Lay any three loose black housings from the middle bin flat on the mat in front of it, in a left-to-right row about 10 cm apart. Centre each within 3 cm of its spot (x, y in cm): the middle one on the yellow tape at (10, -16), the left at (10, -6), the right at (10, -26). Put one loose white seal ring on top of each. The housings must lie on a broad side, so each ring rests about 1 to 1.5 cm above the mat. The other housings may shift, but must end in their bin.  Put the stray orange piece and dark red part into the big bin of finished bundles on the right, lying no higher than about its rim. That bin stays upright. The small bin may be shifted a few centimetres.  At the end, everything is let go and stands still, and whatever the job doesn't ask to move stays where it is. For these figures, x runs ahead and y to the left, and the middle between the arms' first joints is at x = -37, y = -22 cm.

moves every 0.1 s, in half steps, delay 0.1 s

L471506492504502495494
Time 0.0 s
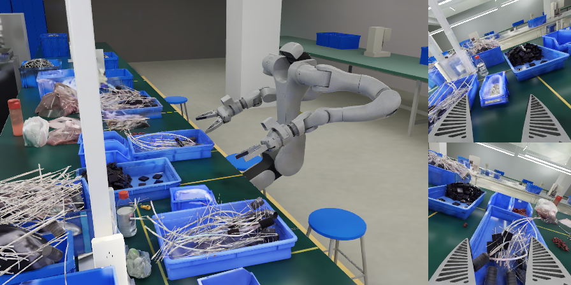C520 R480667766411537473461470587118e639626795 L526666642414539468479531593119e672601638

L442510483505506491494
L415500478505510491489
L408502473506510489493
L399498468504510489489
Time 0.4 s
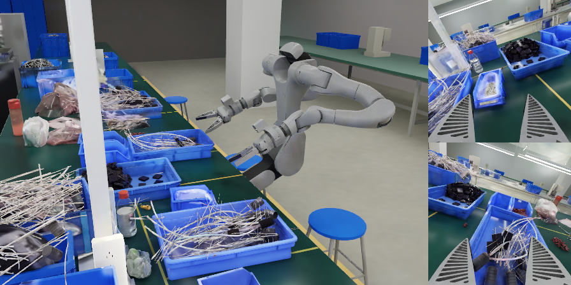C520 R480667766411537473461470587118e639626795 L516670640417548474485526595107e663608632

L394494464503508491492
L389492460503508491487
L389494460504510489492
L394490458502508490490
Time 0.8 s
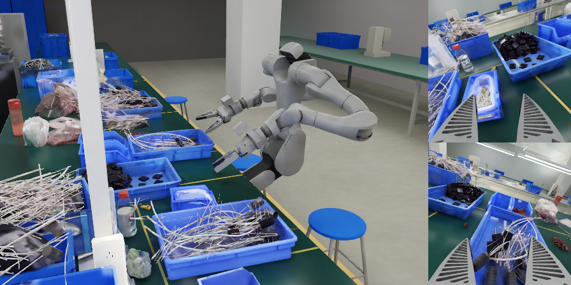C520 R480667766411537473461470587118e639626795 L500673637420557482493521598093e644614620

L402488458501508492494
L410480461502506494491e413476471
L418474462501504496495e426506482
L421474471503506497492
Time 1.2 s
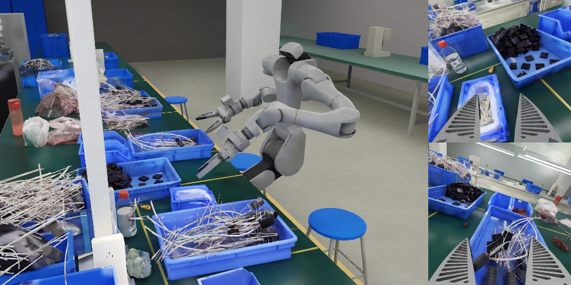C520 R480667766411537473461470587118e639626795 L482677630426567490501517599078e621606610

L423476472505506498495
L415480465504504495490
L406486466507506492493e398516495
L389482466507508492488
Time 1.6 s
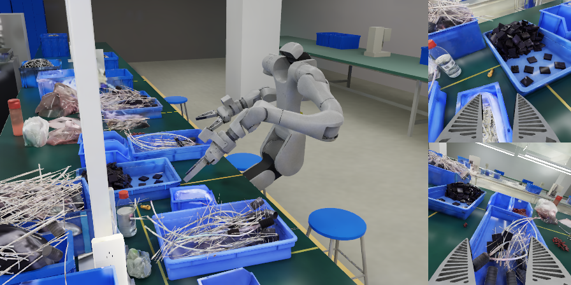C520 R480667766411537473461470587118e639626795 L469679626431572496507512599066e605609609

L383484464510508491491
L386482469510508491488
L391478467510506491493
L403488474507506492490
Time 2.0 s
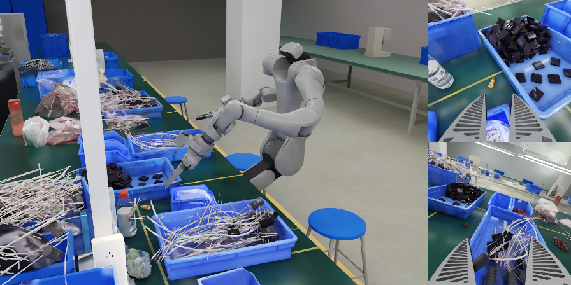C520 R480667766411537473461470587118e639626795 L450683620439579506514504599049e582607610

L411496476506506494494
L423516483
L431530486
L455536494
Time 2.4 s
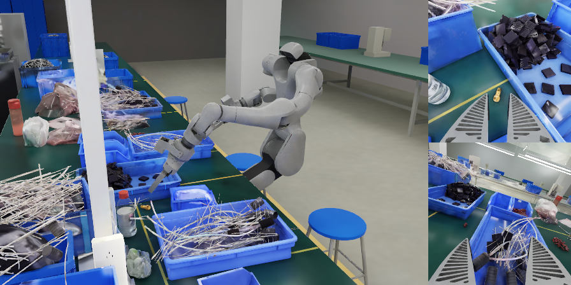C520 R480667766411537473461470587118e639626795 L435687615443581510518500598041e563599616

L471532498
L485516499
L493504502
hold
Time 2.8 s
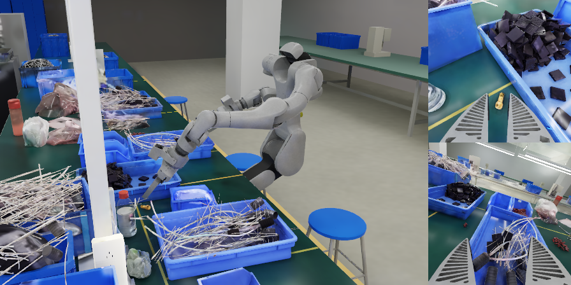C520 R480667766411537473461470587118e639626795 L430692615442581511518500598041e556600621

hold
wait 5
L498528499
L497556501
L500566506
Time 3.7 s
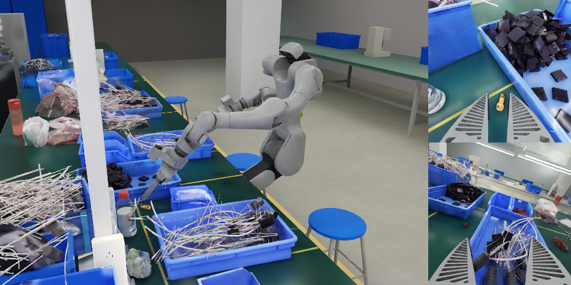C520 R480667766411537473461470587118e639626795 L429695614442581510518500598041e555601622

L500558506
L501544504
L503536503
L501520503500500500495
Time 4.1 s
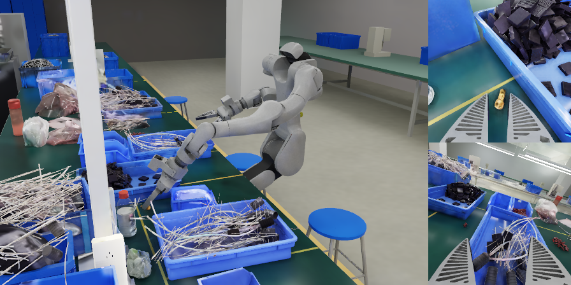C520 R480667766411537473461470587118e639626795 L429705615442581510518500598041e553604625

L502510501500500500495
L502502501500500500492
L503502499500500500492
L503502499500500500492
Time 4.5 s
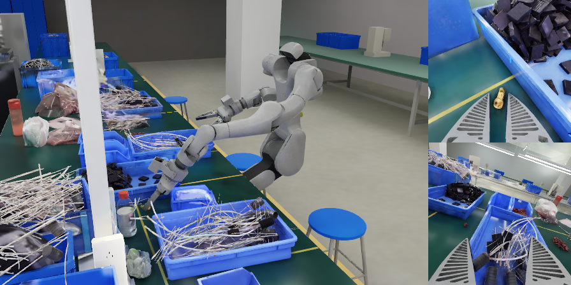C520 R480667766411537473461470587118e639626795 L429706615442581511518500598034e552605625

L500502500500498500492
L500500500500500500492
L501500503501500498492
L500500500500500500492
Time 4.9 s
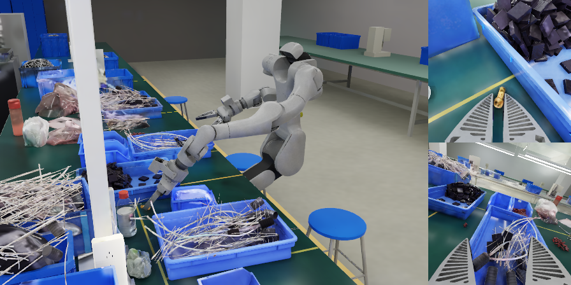C520 R480667766411537473461470587118e639626795 L429707615442581510518500598019e553605625

L500500500500500500492
L501500498500500500492
L500500500500500500495
L500500500500500500506
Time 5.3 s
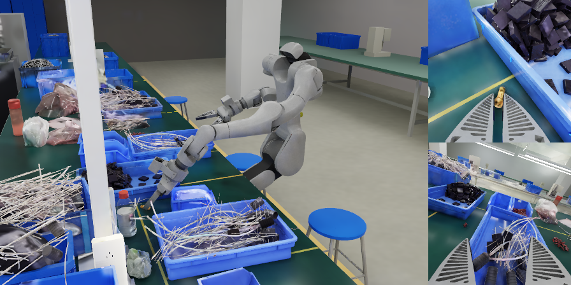C520 R480667766411537473461470587118e639626795 L430707615442581510518500598017e553605625

L500472500
L500444500
L505414498
L512404496
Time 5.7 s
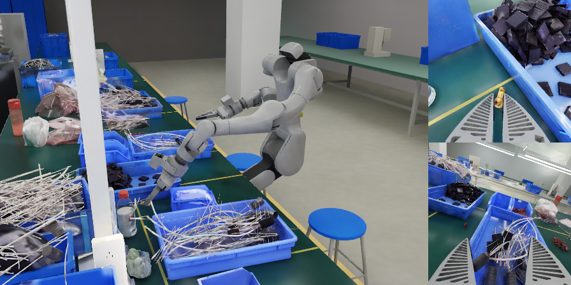C520 R480667766411537473461470587118e639626795 L430700615442581510518500598017e555603623

L513412494
L513422494
L508454496
L503482499
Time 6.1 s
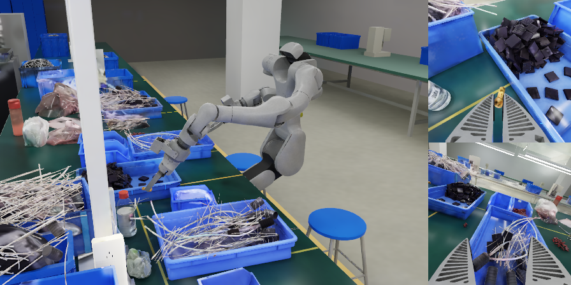C520 R480667766411537473461470587118e639626795 L432685614442581510518500598017e559598618

hold
L499498504
L499498502
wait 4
L495488530
L492476559
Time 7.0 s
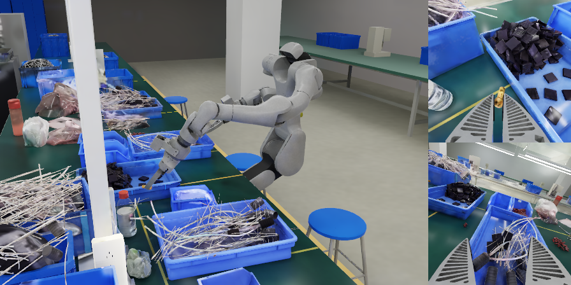C520 R480667766411537473461470587118e639626795 L432683614442581510518500598017e560597618

L486478603496508501500
L484486626492514504500
L482496644490520505500
L483506643487522506500
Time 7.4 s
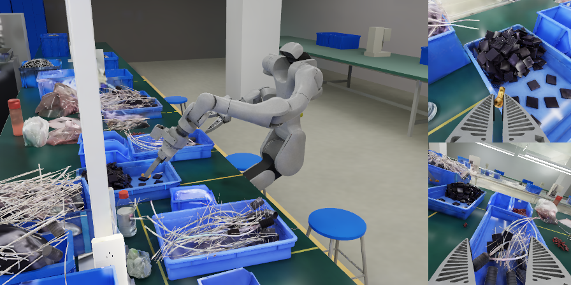C520 R480667766411537473461470587118e639626795 L429678634441580510523504597017e558600620

L481504646487522506500
L483506647485522505500
L482504644485522505500
L480502644487522506500
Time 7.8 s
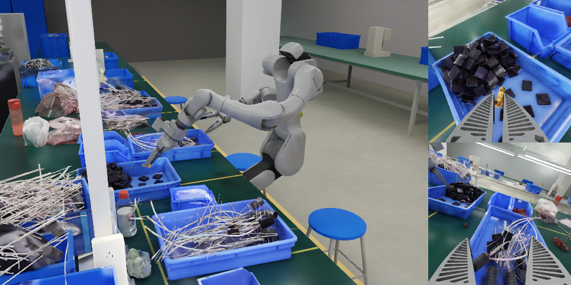C520 R480667766411537473461470587118e639626795 L425679661439579511536514592017e552605626

L477498641487522508500
L476496642485522507500e449488558
L476494642487522508500e447480564
L472486643488522510500
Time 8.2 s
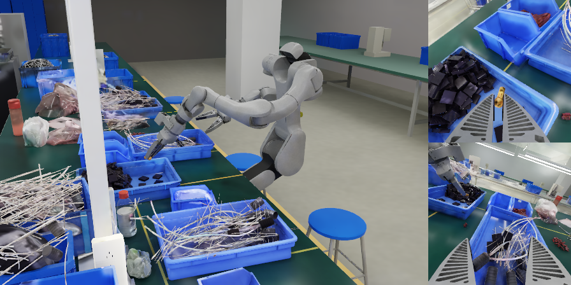C520 R480667766411537473461470587118e639626795 L422680688439578512548525584017e542606637

L472488641486520510500
L474490644487520508500
L473492645487522508500
L474494644486524510500
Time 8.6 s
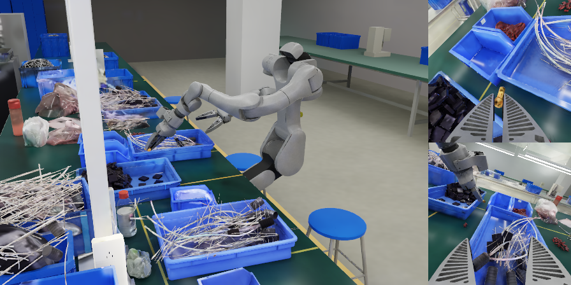C520 R480667766411537473461470587118e639626795 L418680714437576514558535574017e533602653

L477508630488520509500
L480524614493514508500
L484550590496510505500
L490570575497508503500
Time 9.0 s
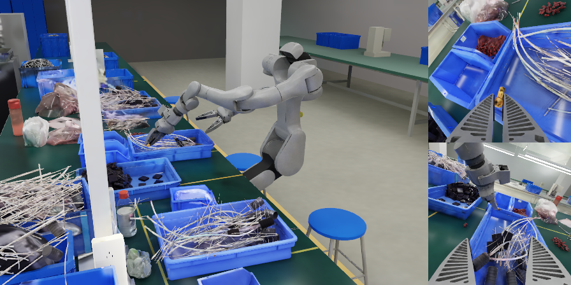C520 R480667766411537473461470587118e639626795 L413685737435574516564542564017e529599672

L496576547
L500576534
L501558515
L503538510
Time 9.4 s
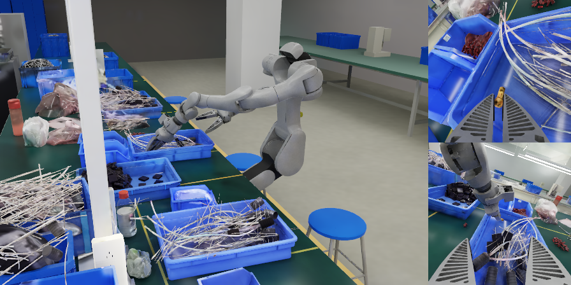C520 R480667766411537473461470587118e639626795 L412699744435574516565543562017e530602686

L501522504
L501518504
L499510504
L499504504
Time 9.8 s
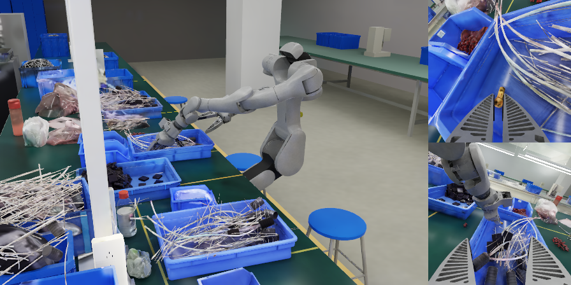C520 R480667766411537473461470587118e639626795 L413703745435574516565543563017e530604689

hold
hold
hold
L499500502497502501516
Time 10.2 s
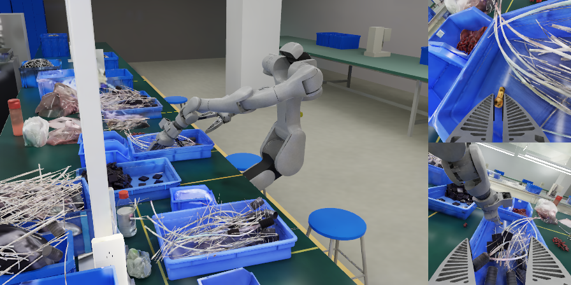C520 R480667766411537473461470587118e639626795 L412704745435574517565543562017e531604690

L499500502500502500516
L500500500500500500511
hold
hold
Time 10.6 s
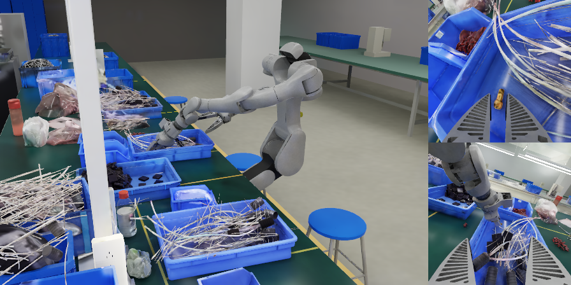C520 R480667766411537473461470587118e639626795 L412704745435574517565544562032e531604690

hold
hold
L505470498
L508440496
L513420481
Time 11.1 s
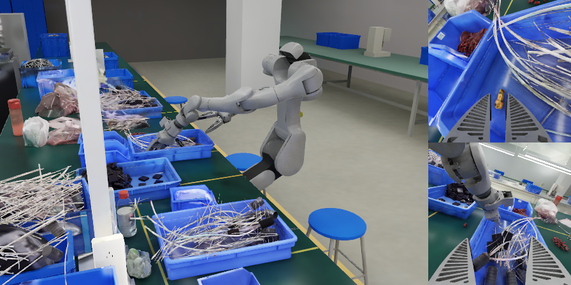C520 R480667766411537473461470587118e639626795 L413700745435574516565544562032e530604686

L521416471
L534432459513486500500
L542450454525474501500
L567486439534466500500
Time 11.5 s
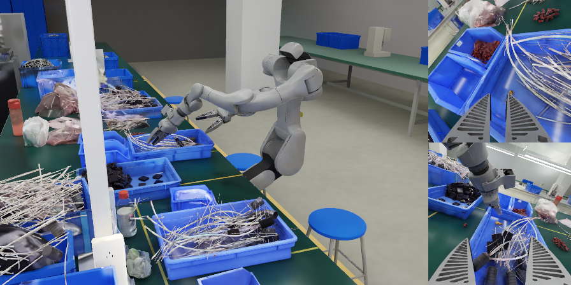C520 R480667766411537473461470587118e639626795 L416685742433572517562542566032e529603672

L581506434539464499500
L598522429541460498500
L604522431544458497500
L598536446542462496500e623622478
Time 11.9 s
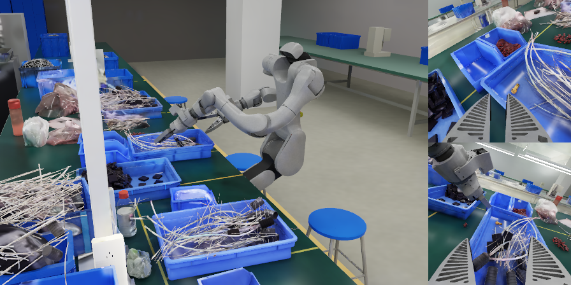C520 R480667766411537473461470587118e639626795 L430678727426565516537520591032e547632656

L587544455537468496500e616594485
L562552457522480497500
L554566468508494496500
L536558477
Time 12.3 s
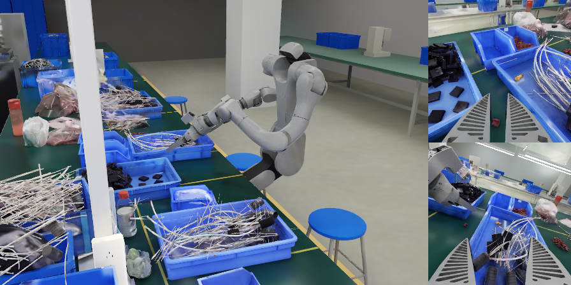C520 R480667766411537473461470587118e639626795 L444685718424563515519500598032e567649652

L521546482
L509524493
L505510498
hold
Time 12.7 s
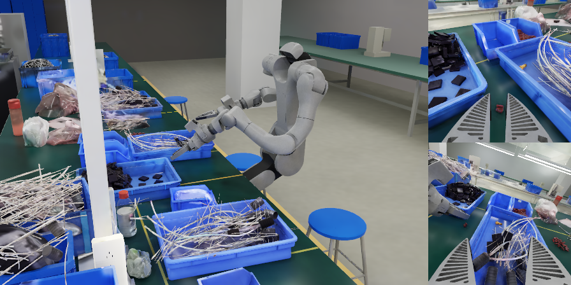C520 R480667766411537473461470587118e639626795 L448692715424563515519500598032e572651648

hold
hold
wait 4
L489526502500500500507
L479552505500500500507
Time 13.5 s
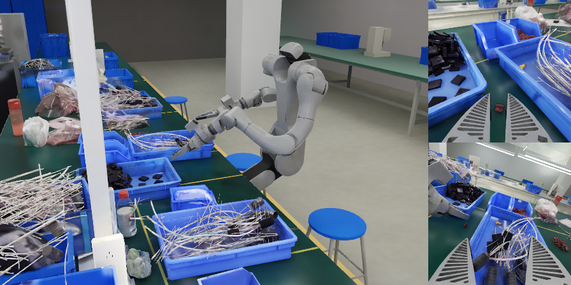C520 R480667766411537473461470587118e639626795 L448693716424563515520500598033e573651648

L483560500
L489552496
L496542494
L500536494
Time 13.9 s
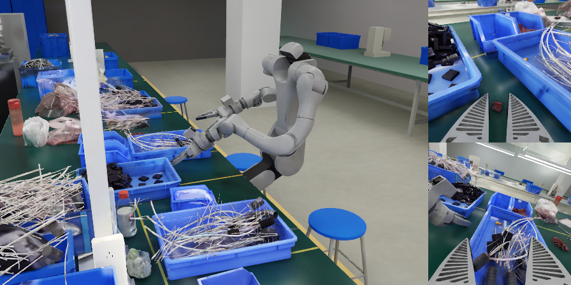C520 R480667766411537473461470587118e639626795 L446702717424563515520500598038e572651648

L501522496500500500495
L501510496500500500495
L499502496500498500494
L499502497500500500494
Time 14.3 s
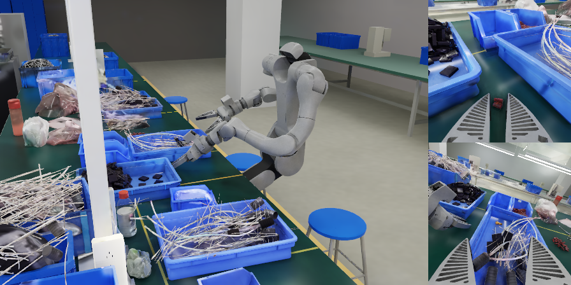C520 R480667766411537473461470587118e639626795 L446707716424563515520500598033e573651648

L499502497500500500494
L499502497500500500494
L499500497500500500494
L500500500500500500494
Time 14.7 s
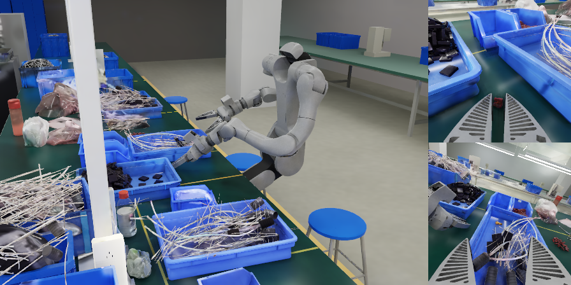C520 R480667766411537473461470587118e639626795 L446707716424563515520500598023e573651648

L500500500500500500494
L500500500500500500494
L500500500500500500494
L500500500500500500495
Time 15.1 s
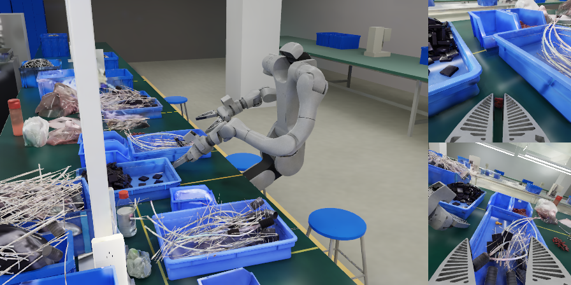C520 R480667766411537473461470587118e639626795 L446707716424563515520500598018e573651648

L500500500500500500495
L500472500500500500507
L503444499
L508416501
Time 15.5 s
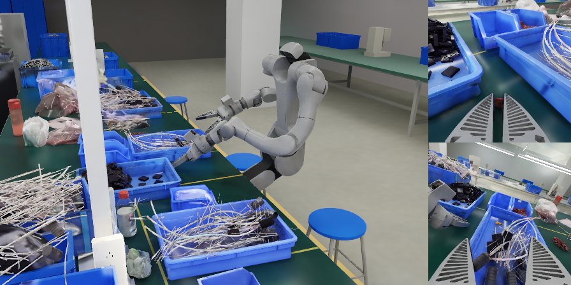C520 R480667766411537473461470587118e639626795 L446704715424563515519500598018e573651648

L516406502
L520412503
L519422505
L512458507
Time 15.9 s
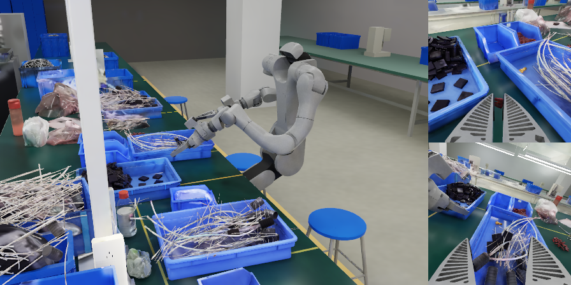C520 R480667766411537473461470587118e639626795 L448687714424563515519500598018e572651649

L505486508
L504500506
L503500503
L503500503
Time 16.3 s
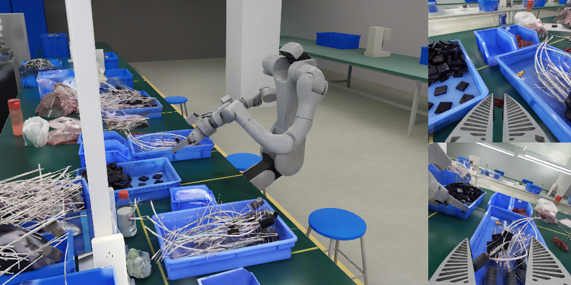C520 R480667766411537473461470587118e639626795 L449683715423563515519500598018e571651650

hold
hold
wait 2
L482490519
L463478538
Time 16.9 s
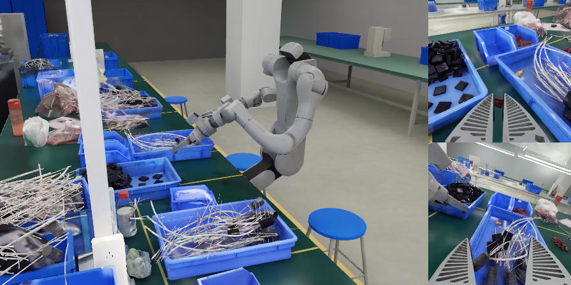C520 R480667766411537473461470587118e639626795 L449683715424563515520500598018e571651650

L451476554490510498500
L445478557482522498500
L443480552469534497500
L441482540461542497500
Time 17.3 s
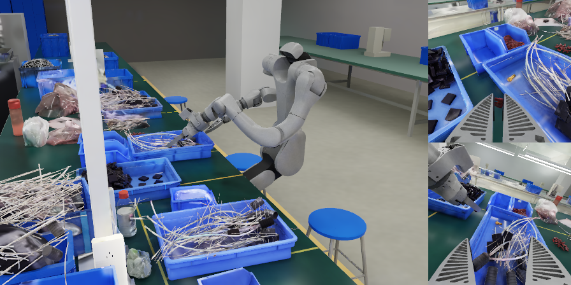C520 R480667766411537473461470587118e639626795 L441681727427566519531507595018e556641655

L439484533459544496500e383328483
L434482523460542498500e397312501
L431476513463538502500
L434474512465536502500
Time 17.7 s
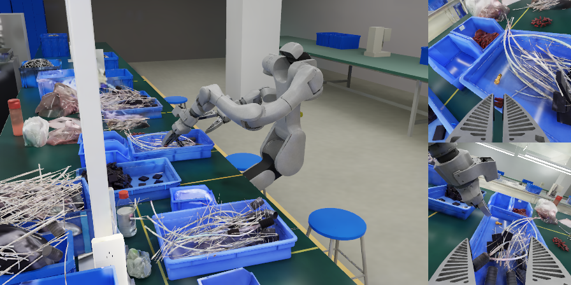C520 R480667766411537473461470587118e639626795 L434684736439576522560527575018e536613656

L439494527478524503500
L437508534488514504500
L452544540489512502500
L458562540489514502500
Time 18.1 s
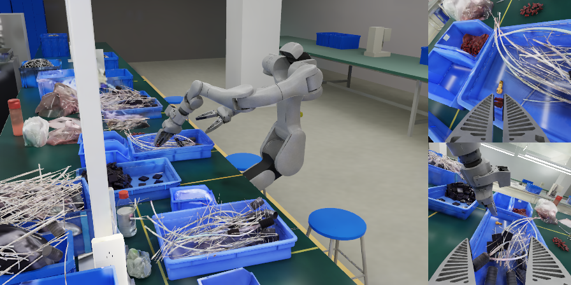C520 R480667766411537473461470587118e639626795 L424687741442579520571537560018e529596669

L473562528493508502500
L483556517
L495546507
L499532504
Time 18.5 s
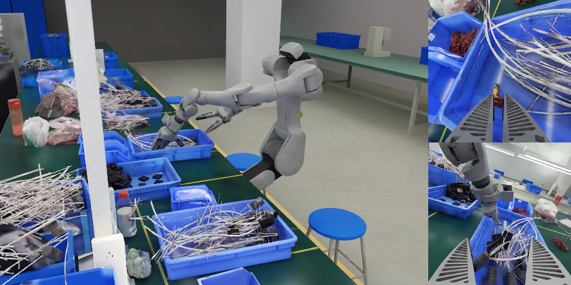C520 R480667766411537473461470587118e639626795 L419699745443580519574539555018e528597684

L498520499
L499518497
L497510497
L497504497
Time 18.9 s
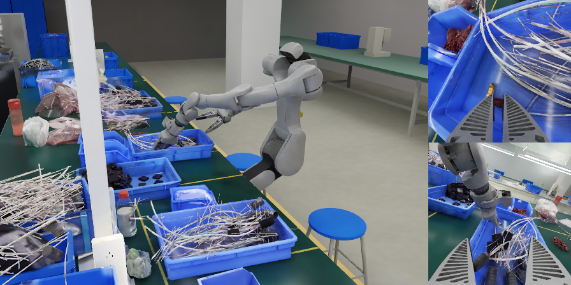C520 R480667766411537473461470587118e639626795 L420703745443580519574539555018e529599686

hold
hold
L497500497
L497500497
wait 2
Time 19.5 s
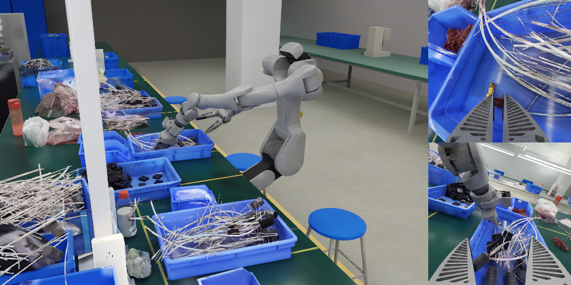C520 R480667766411537473461470587118e639626795 L419704745443580519574540555018e529599686

hold
L498500499500500500516
L500500500500500500516
L500500500500500500510
